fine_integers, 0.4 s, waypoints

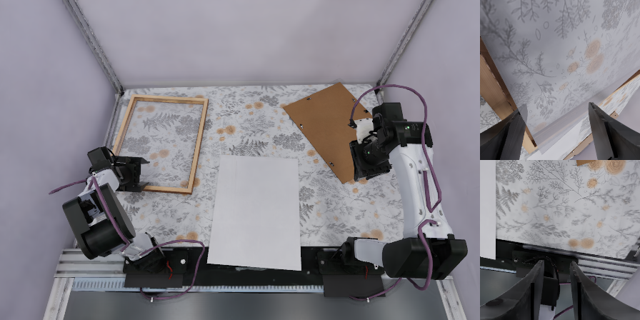R 206 -312 219, 24 6 -97, 20 -98 -1, 28. L 300 383 50, 55 -5 -83, 83 -7 55, 66. Camera -158 19 959, 49 2 -87, 1 -100 -2
20592,-31179,21861,-30709,-3100,-3783,2811,30033,38282,4995,19541,18019,5378,6644

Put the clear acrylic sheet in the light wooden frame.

20568,-31185,21855,-30709,-3111,-3767,2852,28303,38487,4946,21321,19735,3006,7402
